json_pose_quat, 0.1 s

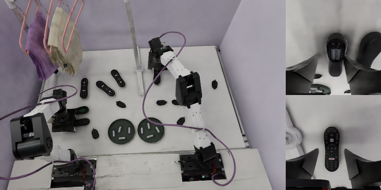R 547 -139 52, 49 -5 -87, -12 -99 -1, 66. L 221 343 16, -5 20 -98, 99 11 -2, 65. Camera -166 -26 967, 50 -1 -86, -5 -100 -1
{"right": {"position": [0.547, -0.139, 0.052], "rotation": [0.010, 0.965, -0.061, 0.254], "gripper": 0.066}, "left": {"position": [0.221, 0.343, 0.016], "rotation": [0.085, -0.664, -0.741, -0.059], "gripper": 0.065}}

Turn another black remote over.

{"right": {"position": [0.543, -0.139, 0.025], "rotation": [0.011, 0.968, -0.061, 0.245]}, "left": {"position": [0.229, 0.344, 0.054], "rotation": [0.071, -0.662, -0.742, -0.074], "gripper": 0.066}}
